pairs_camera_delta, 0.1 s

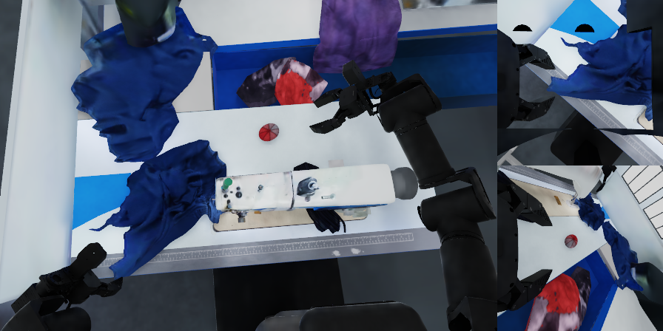R 200 -155 932, -72 23 65, 24 -80 55, 108. L -410 313 840, 4 17 99, 71 68 -15, 74. Camera 948, 1 -21 -98

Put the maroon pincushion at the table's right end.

R: position x=-58 y=+10 z=+3 rotation rx=+6.9 ry=+2.9 rz=-13.4 grip=+1 | L: position x=+0 y=+0 z=+0 rotation rx=+0.0 ry=+0.0 rz=-0.1
